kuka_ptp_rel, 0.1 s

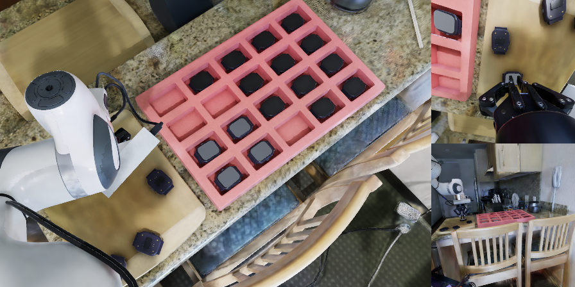R joints 28 10 -10 -114 2 124 -35, 556 185 48, -2 0 -100, -77 63 1, 18. Camera 308 -38 848, 35 0 -94, 0 -100 0

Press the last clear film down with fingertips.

GRIP(17.7)
